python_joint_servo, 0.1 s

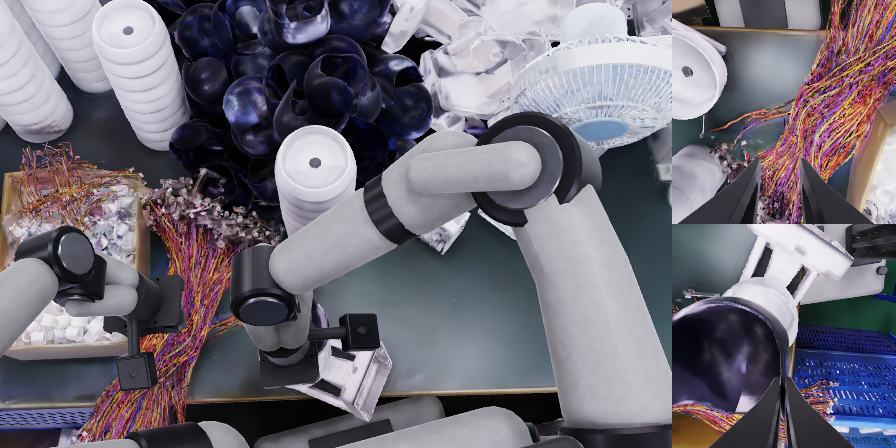R joints -101 2 -99 -108 -66 -55 -20, 203 77 230, -1 -6 -100, -99 15 0, 3. L joints 27 129 32 -135 -36 -52 -17, 296 230 190, -11 -20 -97, 18 96 -22, 25. Camera 25 69 1147, 35 -9 -93, -26 -97 0
right.servo_j([-1.764, 0.040, -1.722, -1.878, -1.153, -0.963, -0.341])
right.gripper.move(0.003)
left.servo_j([0.473, 2.258, 0.561, -2.350, -0.636, -0.915, -0.288])
left.gripper.move(0.025)

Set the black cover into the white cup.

right.servo_j([-1.741, 0.009, -1.707, -1.852, -1.144, -0.975, -0.362])
right.gripper.move(0.000)
left.gripper.move(0.026)
